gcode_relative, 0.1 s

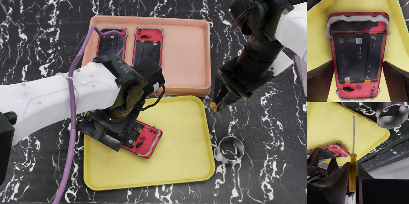R 269 -148 142, -13 13 -98, -81 -59 3, 10. L 252 70 29, 13 26 -96, 91 -42 1, 81. Camera -6 -7 710, 44 0 -90, 1 -100 0

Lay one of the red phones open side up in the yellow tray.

T1 G91 G1 X-4.0 Y12.9 Z-1.0 A0.0 B0.0 C0.0 S0.0
T2 G91 G1 X0.9 Y0.0 Z-0.2 A-1.7 B0.7 C1.2 S62.1
